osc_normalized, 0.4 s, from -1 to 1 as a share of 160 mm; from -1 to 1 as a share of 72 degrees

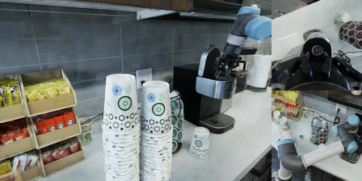R 592 -296 321, 29 -6 -96, 25 97 2, 56. Camera 147 505 503, 81 -50 -31, -53 -85 -3

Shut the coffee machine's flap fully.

[-0.064, 0.016, 0.418, -0.068, -0.226, -0.006, 1.00]
